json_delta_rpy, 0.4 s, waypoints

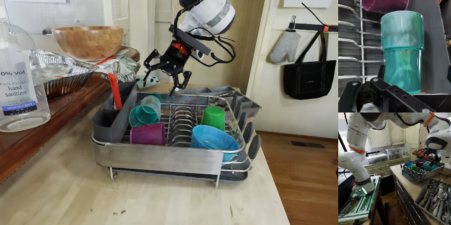R 713 22 153, 25 63 -73, 85 21 48, 85. Camera 422 630 405, 33 -83 -44, -92 -39 4

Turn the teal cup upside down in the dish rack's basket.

{"arm": {"position": {"x": 13.1, "y": 29.1, "z": -66.3}, "rotation": {"roll": -1.9, "pitch": -0.7, "yaw": 0.4}}}
